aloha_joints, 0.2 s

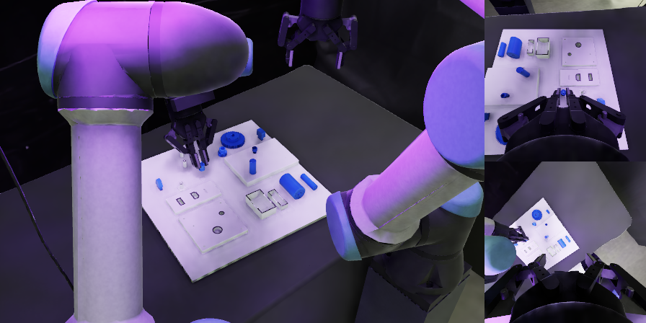R joints -204 -117 116 -90 -89 19, 330 -248 321, 2 1 -100, -68 -73 -2, 85. L joints -220 -53 84 -96 -105 151, 492 -72 64, -48 6 -88, 13 99 0, 12. Camera -272 427 835, 59 -48 -65, -63 -77 0
[-3.839, -0.926, 1.460, -1.667, -1.835, 2.633, 0.14, -3.565, -2.050, 2.030, -1.567, -1.553, 0.324, 1.00]

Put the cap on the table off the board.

[-3.840, -0.949, 1.441, -1.627, -1.835, 2.632, 0.00, -3.565, -2.050, 2.030, -1.567, -1.553, 0.324, 1.00]
